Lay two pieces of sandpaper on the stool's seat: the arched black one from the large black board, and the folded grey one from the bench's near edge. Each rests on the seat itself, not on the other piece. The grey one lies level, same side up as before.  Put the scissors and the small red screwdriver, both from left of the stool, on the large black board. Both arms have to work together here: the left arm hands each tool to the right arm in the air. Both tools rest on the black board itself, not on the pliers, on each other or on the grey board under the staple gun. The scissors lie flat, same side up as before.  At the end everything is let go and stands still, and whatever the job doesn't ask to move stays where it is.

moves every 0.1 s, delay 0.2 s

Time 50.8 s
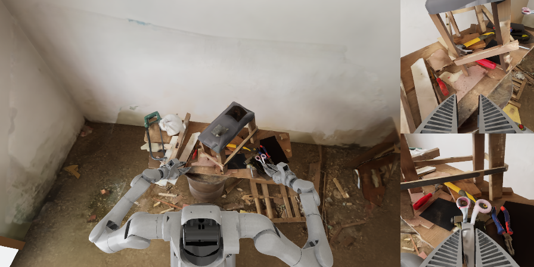C556 R604846418464563569589499546019e609778280 L478845419557564551564505423035e385774306

R533514562500518502490 L503526529498480498500
R529514564500517503490e479522560 L505527531499482499500
R528514564500517503490e476518565 L507526531500484499500
R521517560501514502490 L507523528500486500500
R515520553501510501490 L507519525500488499500
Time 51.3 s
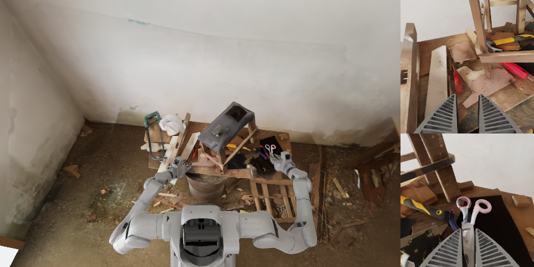C556 R621858445485564575599504516019e602788303 L479858432540565565585500447035e401790306

R509520543501505501490 L505514521501490499500
R504517535501503501490 L504512518501492500500
R502511524 L502509512500494500500
R499507516 L501505509500496500500
R500503508 L499502506
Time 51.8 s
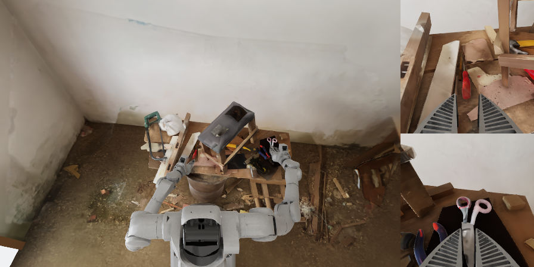C556 R627870465493564576600505504019e593789328 L482867441528565571593500463035e414797310

R499501503 L499501503
L498500502
L498501502
L498501501
L498500501
hold
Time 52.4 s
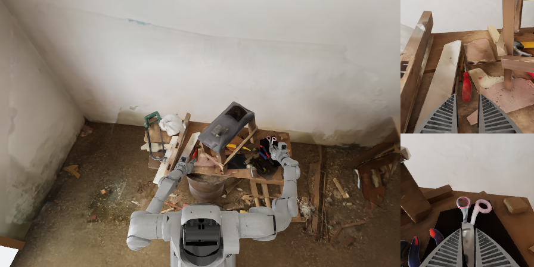C556 R627871468494564577600506504019e590788334 L482868443527565571594499465035e417798311

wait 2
R500505500 L503508508
R500511501 L507517516500498500500
R500510502 L509521521
R500506503 L510521522
R500504503 L506518518500499500500
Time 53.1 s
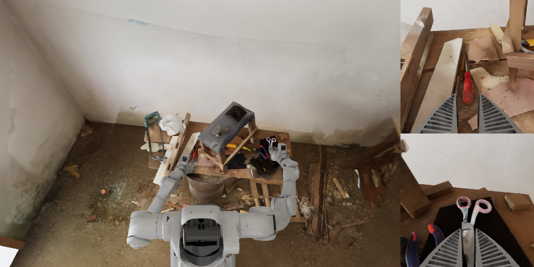C556 R627874468494564576600506504019e589788335 L483873446525565572594500467035e419799315

R499504503 L505515513
R499502502 L503509508
R500501502 L502505505
R500500501501500500515 L501502503501500500474
R500499501501500500515 L501501501500500499474
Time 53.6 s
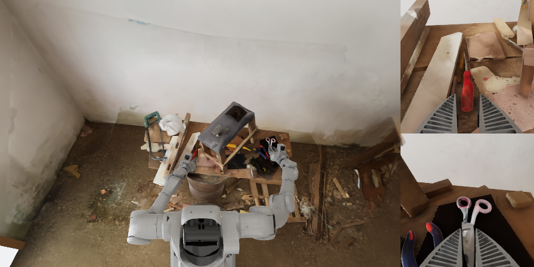C556 R627876468494564577600506504019e588787339 L486881453524565572595500468035e424799322

R500500501500500500512 L501500500500500499489
L500501499500500500491
L500501499500500500491
L500501499500500500491
hold
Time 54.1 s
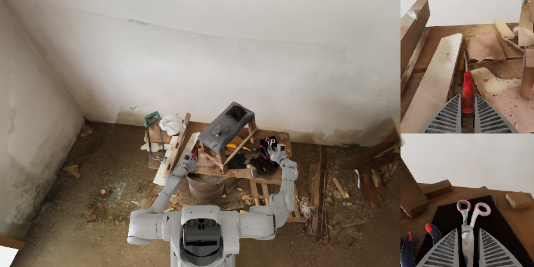C556 R627876469494563577600506504031e588787338 L486881454525564572595500468019e424799322

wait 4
R500486494 L499491496
R500473489 L498482493
R496466467500496499500 L491479475
R489464451499492499500 L486480459
R483472437498488498500 L484483447498502500490
R478479432499485498500 L484482444498503500490
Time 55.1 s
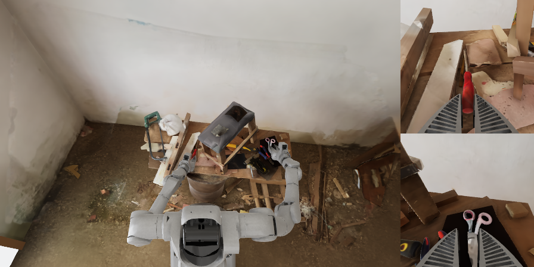C556 R624863463491562578600506507031e594789323 L484873448525563573595500468019e420799315

R475483430499484498500 L488479446499511501490
R473482431499484498500 L493478449499519501490
R466482435500482497500 L494479460499523501490
R459483439500481497500 L496482467499524501490
R451484445501480497513 L498480474500524501490
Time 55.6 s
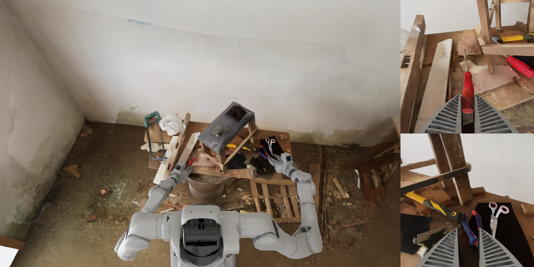C556 R613848433473561574595502533031e607783292 L479862424538564567587499451019e403792298

R446485451502479496513 L499480477501524502490
R439487461502478496507 L502480480502523502490
R435488469503478496500 L504479483503523501490
R433488478504478495500e503495495 L506480484504523502490
R431489483504478495500e504497503 L508480486505523503490
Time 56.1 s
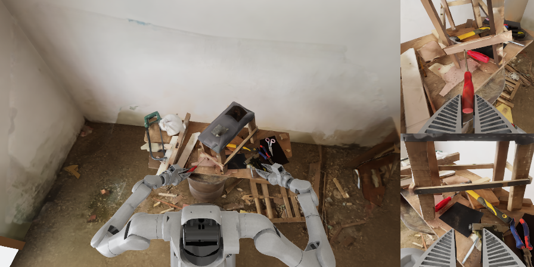C556 R587839410452561563577495564043e611775275 L480852410562564545560500420019e385774302

R429488486505478496500 L514481488506522503490
R431486489506478496500 L516481492507522502490e498492522
R431486489505478496500 L520481494509521502490
R431485490505478496500 L524481497510520502490
R435485491506479496500 L524482497509518502490
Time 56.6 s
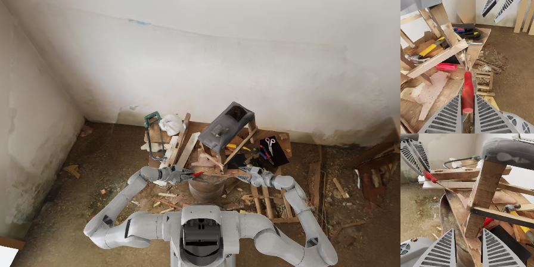C556 R552835401436562545547485587043e613772278 L488844402574564523523509403019e381766312

R441485493506481495500 L522483501509516502490
R452486496505485496500 L519486501508512501490
R463488499505488497500 L515487502507510501490
R475491502504492498500 L510492501504507501490
R484491504503494498500e496508515 L507493502503505500490
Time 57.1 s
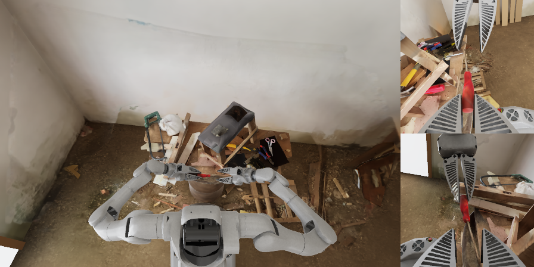C556 R522831393427564526515478596043e618770293 L499838398576564510494522403019e383766321

R493495504502497499500e496507507 L504496502
R497495504 L501498502
L500499502
hold
hold
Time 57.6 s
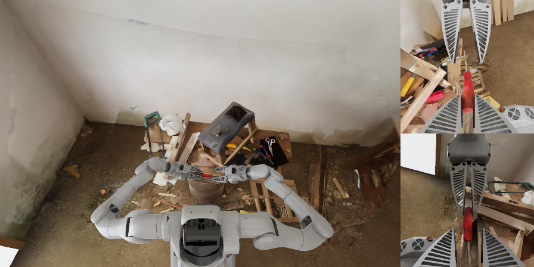C556 R517829394427564523508475596043e617772298 L501837399576564508489525404019e384767324

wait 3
R492506502
R485513504
R483515508
R483513511501502500500
R487509510
R491506506
R496504504500501499467
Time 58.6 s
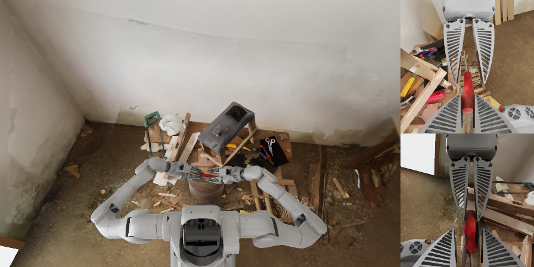C556 R509835395427564523508475596043e613777301 L501836399576564508488526404019e384767324

R499502502500500499467
R500501500500500500484
R500500500500500500492
R500500500500500500492
R500500500500500500492
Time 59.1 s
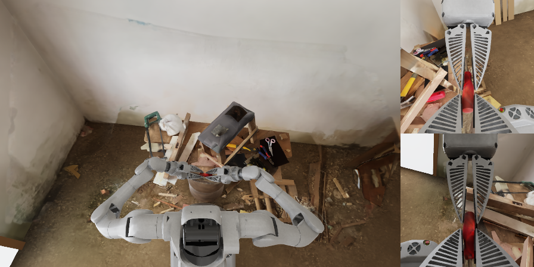C556 R507837397427564524509474596019e612779302 L501836399576564508488526404019e384767324

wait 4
L500500499500500500528
L500500499500500500528
L500499500500500500520
hold
hold
hold
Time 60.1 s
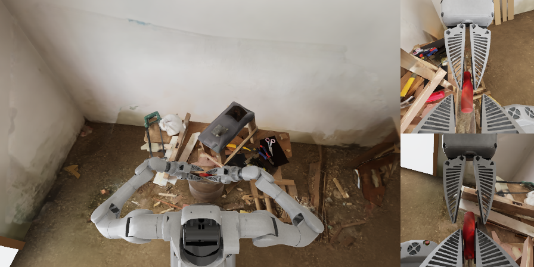C556 R507837397427564524509474596019e612779302 L501837399576564508488525404044e384766324

hold
R514501499 L486493500
R526501498 L472487500
R545505495498503501490 L465487497
R558506495497506501490 L464488495
R564512496495513502490 L471493496
R563514497493518504490e499494459 L480497496
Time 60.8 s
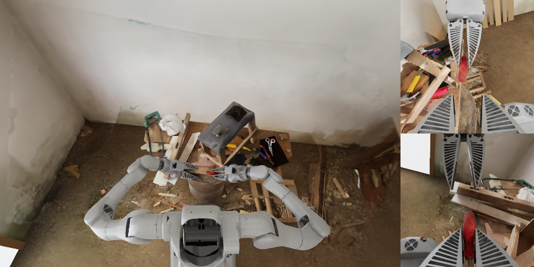C556 R521835399427563527513473595019e615774297 L491830399577563508489526404045e380761321

R563516497492520505490e492502459 L490499498
R562513500493521506490 L496501499
R563512503493522506490 Le498493502
R564512504493522505490 Le498493502
R565510506494522505490 L498500502
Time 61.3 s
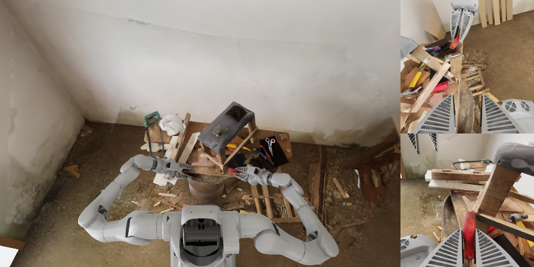C556 R554837403435561545544482588018e615771281 L485828398576564508488525404045e377755318

R565509507494522505490
R564510511495523505490
R563511514495523505490
R561512521496523505490
R560512528497522504490
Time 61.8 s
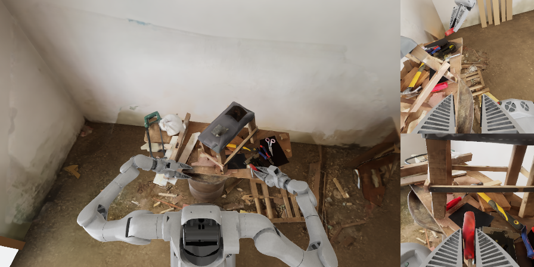C556 R587841409451561562575494565018e611773274 L484828398576564508488526404045e377754319

R555514535497522504490
R551515540497522504490
R545515546499521503490
R541515551499520503490e485524545
R538515554500520503490e482524553
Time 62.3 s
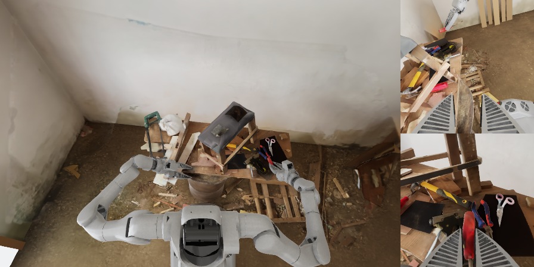C556 R615849424475563573595502531018e608780284 L484828398576564508488526404045e377754319

R537514557500520502490
R534517557500518502490
R533516556501517502490
R521520550501511502490
R507522545502505501490
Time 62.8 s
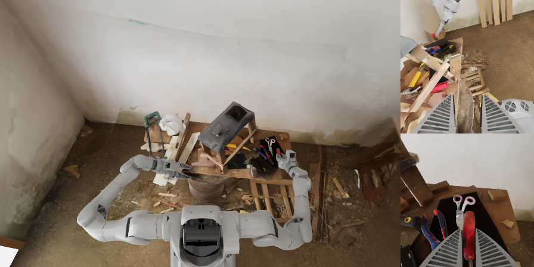C556 R635861449498565576600505498018e600789309 L484828398576564508488526404045e377754319

R502519534
R499516525
R499512515
R499509510
R499506506
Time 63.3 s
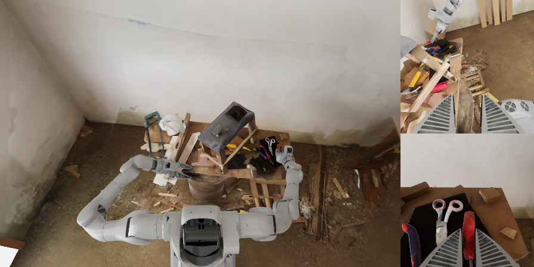C556 R639874464504565576599506490018e591789332 L484828398576564508488526404045e377754319

R498504504
R498503503
R498502503
R498500503
R498499502
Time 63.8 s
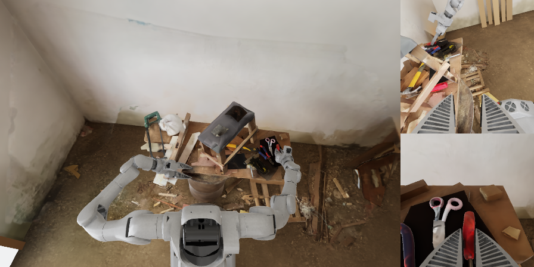C556 R639877465504564577599507490018e589787338 L484828398576564508488526404045e377754319

R498499501
R498499501
hold
hold
hold
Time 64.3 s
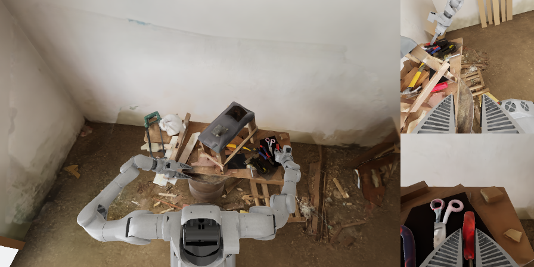C556 R639877466503564577599507490018e588787338 L484828398576564508488526404045e377754319

hold
R500501500500500500517
R500501500500500500517
R500500500500500500513
hold
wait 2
